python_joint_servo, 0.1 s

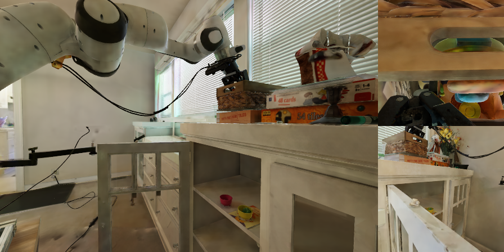R joints 11 45 -27 -42 16 117 5, 870 -43 536, 53 -9 -84, 18 98 1, 67. Camera 192 -462 394, 64 77 -3, 77 -64 0
arm.servo_j([0.186, 0.778, -0.467, -0.738, 0.282, 2.050, 0.081])
arm.gripper.move(0.067)

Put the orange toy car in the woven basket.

arm.servo_j([0.185, 0.789, -0.471, -0.720, 0.271, 2.029, 0.100])
arm.gripper.move(0.027)
